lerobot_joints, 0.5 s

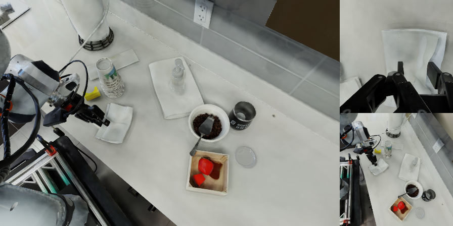R joints 35 11 18 -151 -52 126 65, 276 184 47, 31 -59 -75, -44 61 -66, 36. Camera 242 -236 820, 29 33 -90, 75 -66 0
{"j1.pos": 35.4, "j2.pos": 11.3, "j3.pos": 18.4, "j4.pos": -151.1, "j5.pos": -52.4, "j6.pos": 125.9, "j7.pos": 65.2, "grip.pos": 43}

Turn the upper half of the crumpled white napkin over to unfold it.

{"j1.pos": 34.2, "j2.pos": 12.8, "j3.pos": 17.2, "j4.pos": -151.0, "j5.pos": -54.0, "j6.pos": 128.2, "j7.pos": 65.6, "grip.pos": 0}
